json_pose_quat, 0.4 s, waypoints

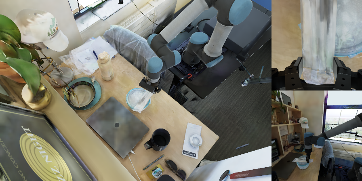R 495 40 143, 0 0 -100, 26 -97 0, 44. Camera 935 387 1208, -30 -34 -89, -75 67 0
{"arm": {"position": [0.495, 0.040, 0.143], "rotation": [0.000, 0.992, 0.129, -0.001], "gripper": 0.044}}

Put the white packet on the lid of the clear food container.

{"arm": {"position": [0.522, 0.016, 0.108], "rotation": [0.000, 1.000, 0.025, -0.001], "gripper": 0.005}}
